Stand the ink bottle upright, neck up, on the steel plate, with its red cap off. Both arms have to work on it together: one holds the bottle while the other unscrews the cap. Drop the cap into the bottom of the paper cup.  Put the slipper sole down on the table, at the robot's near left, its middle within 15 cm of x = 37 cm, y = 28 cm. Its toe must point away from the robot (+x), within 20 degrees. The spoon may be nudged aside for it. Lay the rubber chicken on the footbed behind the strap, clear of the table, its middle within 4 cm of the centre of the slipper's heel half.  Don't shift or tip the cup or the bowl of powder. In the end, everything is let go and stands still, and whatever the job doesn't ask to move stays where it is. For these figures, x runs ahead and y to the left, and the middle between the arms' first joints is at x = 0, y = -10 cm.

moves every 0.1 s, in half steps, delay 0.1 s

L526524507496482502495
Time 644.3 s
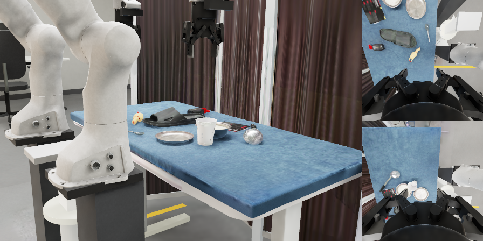C513 R516515529499600499419499441085e422429459 L441514630497600501418498442085e349428560

L551546512496466505495
L575570520493456508489
L582570521493452508492
L583568523492448506487
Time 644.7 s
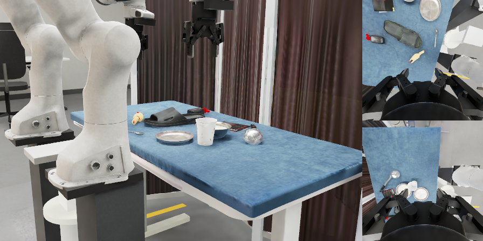C513 R516515529499600499419499441085e422429459 L452525632494600496437492423075e363423569

L588572522493444508492
L591578523491442509487
L592580522491444509492
L591576523492444506486
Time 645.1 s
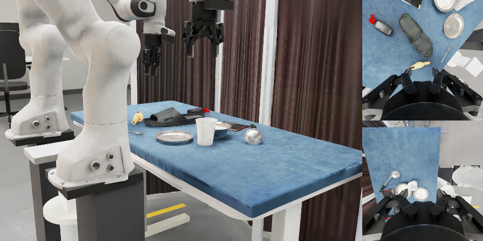C513 R516515529499600499419499441085e422429459 L470541637492599486475485404059e387422586

L590574522492444506492
L579566518492450506486
L570560518493458508492
L554544513496468505494
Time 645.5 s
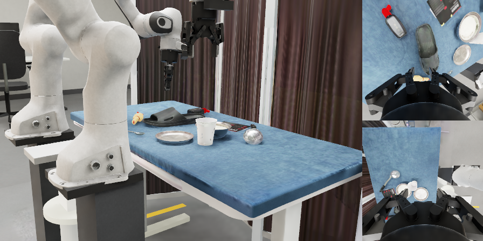C513 R516515529499600499419499441085e422429459 L487556641494597478515479403042e405429602

L543534509497474504500
L521516505498486501500
L505506502
L500498500
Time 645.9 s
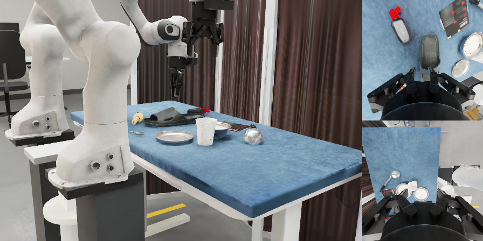C513 R516515529499600499419499441085e422429459 L494562643495597475530478407039e412434607

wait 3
L497524495
L496548488
L498572483
L500576482
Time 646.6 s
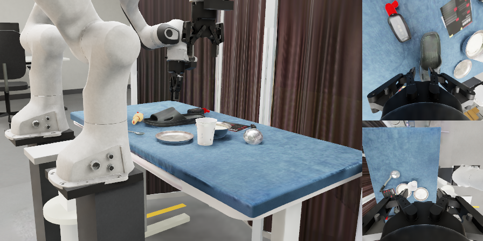C513 R516515529499600499419499441085e422429459 L493568641495597475530477407039e414435608

L500562487
L501550488
L502530495500500500461
L503518496500500500461
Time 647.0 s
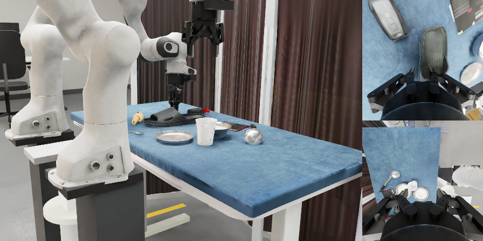C513 R516515529499600499419499441085e422429459 L492581638495597475530478407037e419440611

L502506499500500500465
L503504501500500500475
L502504499500500500484
L503504501500500500491
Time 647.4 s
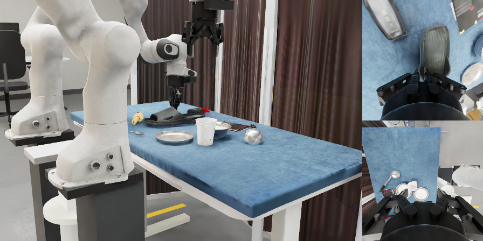C513 R516515529499600499419499441085e422429459 L492582637495597475530478407008e420440611

L503486501500500500492
L503470501500500500493
L500450500
L497444499
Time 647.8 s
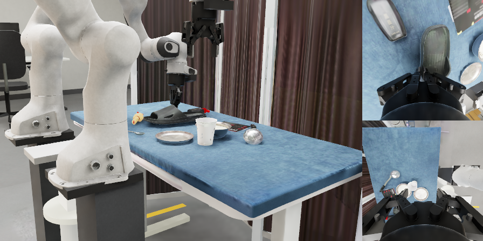C513 R516515529499600499419499441085e422429459 L493578638495597475529478407007e418439610

L496448497
L497450499
L499470498
L497490499
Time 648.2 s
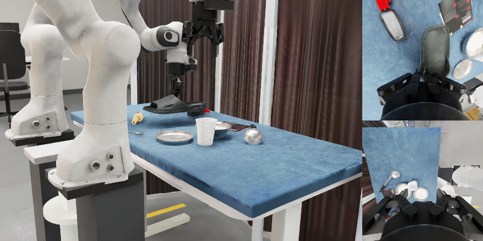C513 R516515529499600499419499441085e422429459 L493568638495597475529478407007e414435607

L499506498
L501504502
L503498501
hold
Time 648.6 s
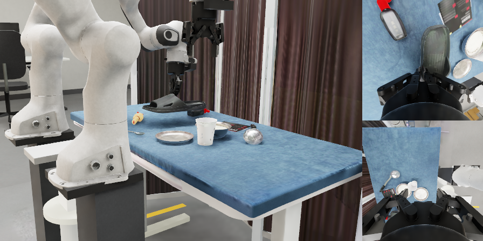C513 R516515529499600499419499441085e422429459 L493568638495597475529478407007e413434607

hold
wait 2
L486498507500520500494
L473496514500542500494
L460494523500554500494
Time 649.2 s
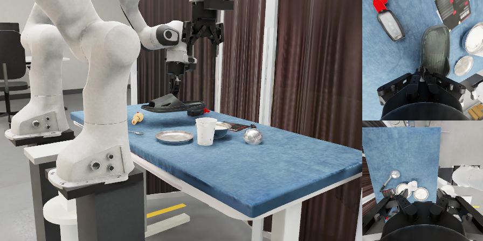C513 R516515529499600499419499441085e422429459 L491568638493597476519477404007e413434607

L458494524500560500494
L455496521500566500494
L453496522500570500494
L451494523500570500494
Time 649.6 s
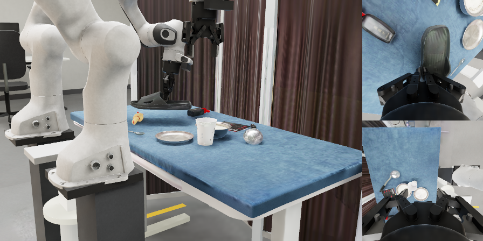C513 R516515529499600499419499441085e422429459 L482567643482597481472477407007e411433607

L450494525501568502494
L452496525502568499494
L454496524502570499494
L452498525502570499494
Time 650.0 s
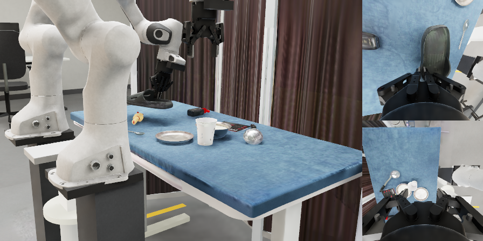C513 R516515529499600499419499441085e422429459 L472566648475597493429477434007e407431605

L452500525500570500494
L454506524499570498494
L452508525502570499494
L452510525502570499494
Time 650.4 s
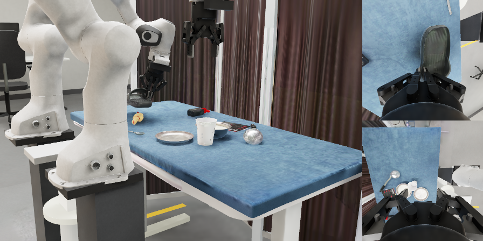C513 R516515529499600499419499441085e422429459 L463566653475597506405477480007e402428602

L454512524502570499494
L453514526499570498494
L452514525501570497494
L452512525501568497494
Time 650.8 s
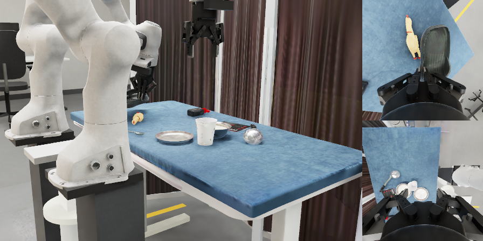C513 R516515529499600499419499441085e422429459 L453569658482597518408477532007e396426600

L454512524502570499494
L455516523500566500494
L459520521499562498494
L468528516499550498494
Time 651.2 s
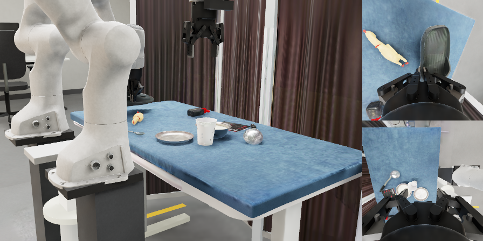C513 R516515529499600499419499441085e422429459 L444571663493597525435477573006e392425601

L477538512501538497494
L490540507500522500494
L496538506500510500494
L503526505
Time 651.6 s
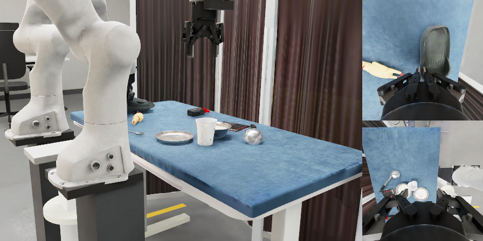C513 R516515529499600499419499441085e422429459 L439579665499597525454478586006e393427608

L504520500
L502510499501502497532
L500504500501502497532
L499504498500500500529
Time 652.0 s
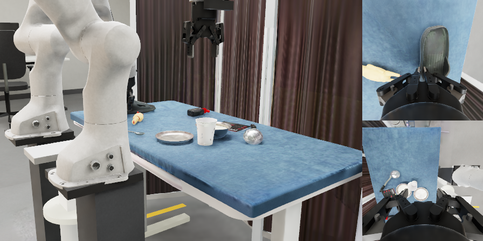C513 R516515529499600499419499441085e422429459 L439582665501597526455477586013e396429612

L502502499498500501520
L504502498498500501511
hold
hold
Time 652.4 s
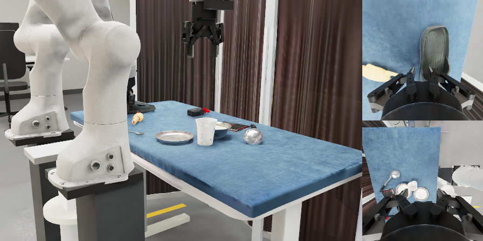C513 R516515529499600499419499441085e422429459 L439582665500597525455477586038e396430612

hold
hold
hold
L501474493
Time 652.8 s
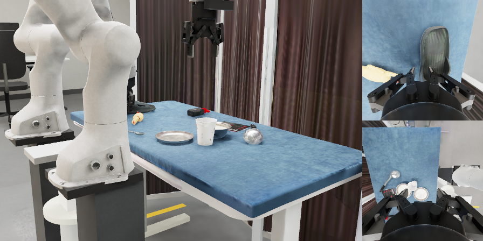C513 R516515529499600499419499441085e422429459 L439582665500597525455478587038e395429611

L500448487
L496426479500498500500
L495428473500496500500
L504442469496486500500
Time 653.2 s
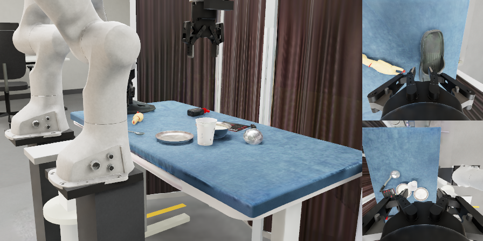C513 R516515529499600499419499441085e422429459 L439571663501597525454478586038e389424601

L510450463495476498500
L519464459491466496507
L520478456488456495507
L526496453486448494510
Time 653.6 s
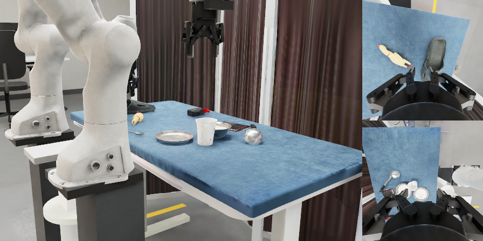C513 R516515529499600499419499441085e422429459 L442562655498598521435483574043e384421588

L532502452486442494505
L534506451485440492509
L534506453485440492506
L529506460487448493509
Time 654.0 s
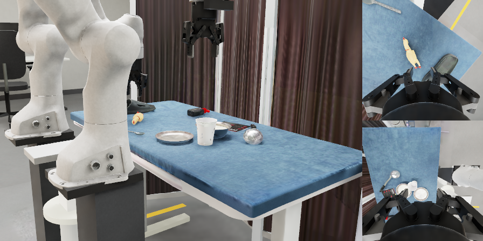C513 R516515529499600499419499441085e422429459 L448563646497600509409494540054e385421587

L526504462488456495505
L519504472491464496500
L515502477494474496500
L508502489497486499500
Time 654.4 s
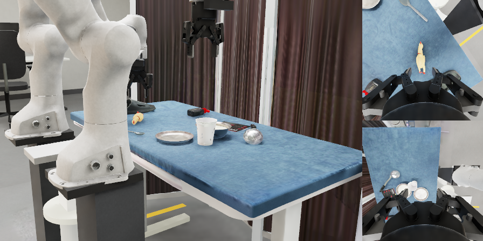C513 R516515529499600499419499441085e422429459 L453564639500600501400499510062e386422587

L502500495
hold
hold
hold
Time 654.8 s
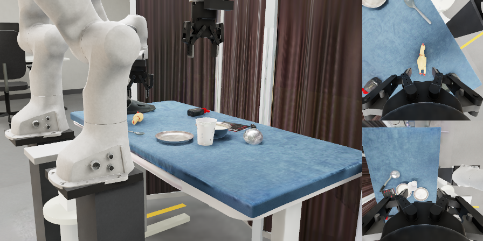C513 R516515529499600499419499441085e422429459 L454564638500600500400500506062e387422587

L500520500
L501540502
L501560502
L500564504
L502560504
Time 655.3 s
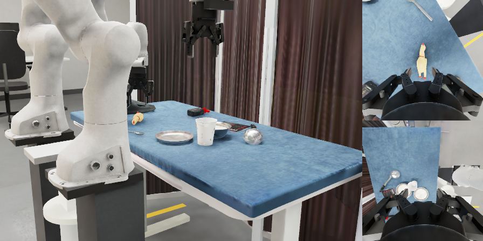C513 R516515529499600499419499441085e422429459 L453573638499600500400499506062e393424594

L502558504
L501548502
L501536502
L501520502500500500460
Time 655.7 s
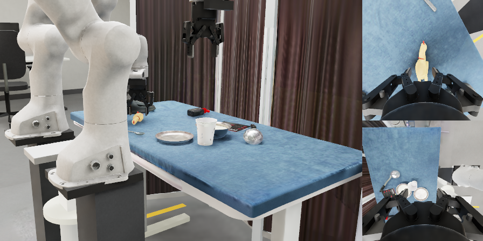C513 R516515529499600499419499441085e422429459 L453584638500600500400500506062e401428603

L501512502500500500460
L501506502502500499460
L501502502502500499460
L500502500500500500461
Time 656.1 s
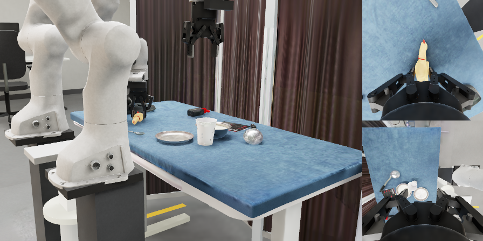C513 R516515529499600499419499441085e422429459 L454586638500600500400500506034e403429605

L500500500500500500471
L500500500500500500473
L500500500500500500473
L500474500500500500473
L500446500
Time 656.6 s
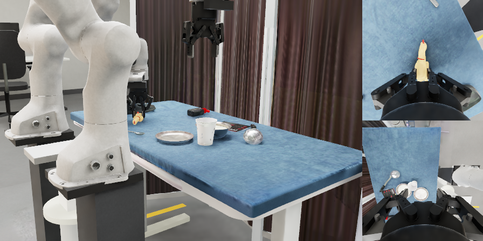C513 R516515529499600499419499441085e422429459 L454586638500600500400500506027e402429604

L496422500500496500490
L491420500500492500490
L485436505500482500490
L480444510498472501490
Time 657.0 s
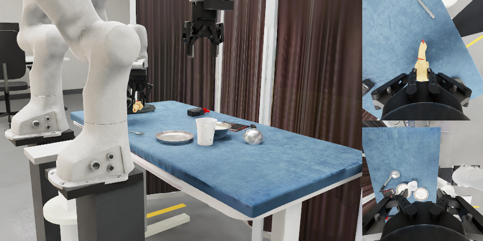C513 R516515529499600499419499441085e422429459 L453571639500600500400500500027e392423593

L471458517498458501490
L467466524500448500490
L463480528502440499490
L460486527500436500490
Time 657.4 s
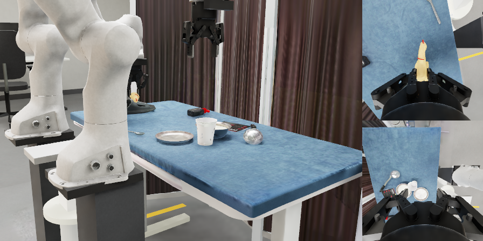C513 R516515529499600499419499441085e422429459 L447563644500600500406500466027e385421586

L458486528500434500490
L461484529500434500490
L461488529501436502490
L460496527501434502490
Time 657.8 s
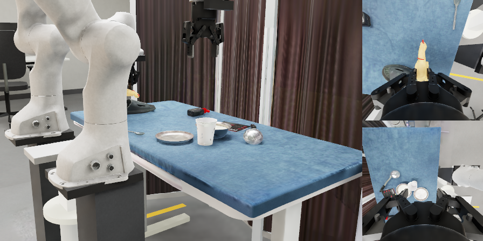C513 R516515529499600499419499441085e422429459 L439560650501600500435500424027e382421584

L459502530501434502490
L461506529500436500490
L461512529500436500490
L462518531500434500490
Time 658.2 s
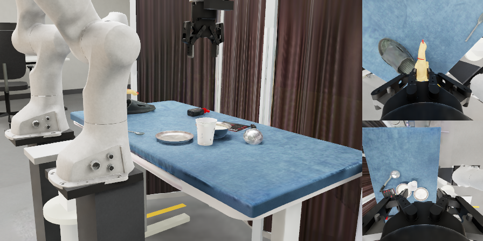C513 R516515529499600499419499441085e422429459 L430561657500600499480500402027e381421585

L462518531501434502490
L463516533501436502490
L467512528501444502490
L472512524500452500490
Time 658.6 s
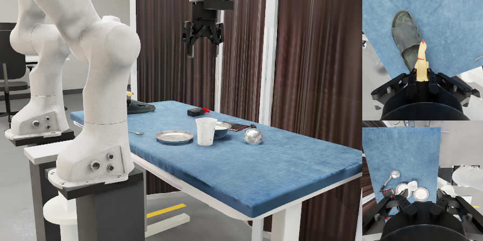C513 R516515529499600499419499441085e422429459 L422564663500600499529499404027e382421589

L478510518502462499490
L483508515502470499490
L492504506501484502490
hold
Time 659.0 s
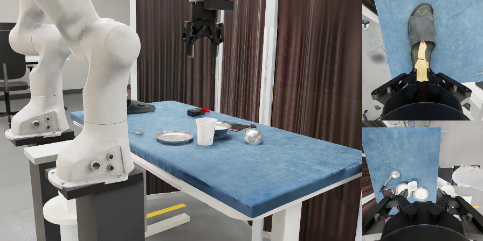C513 R516515529499600499419499441085e422429459 L418566666500600500553500415027e383422592

hold
hold
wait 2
L496518497
L494538496
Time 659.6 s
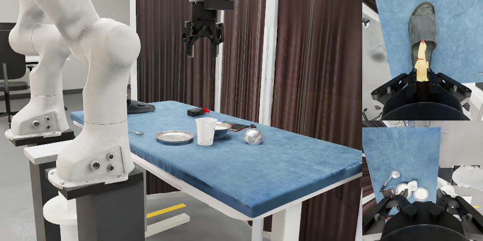C513 R516515529499600499419499441085e422429459 L418567666500600500554500416027e383422594

L492556497
L493556499
L496544502
L498536501
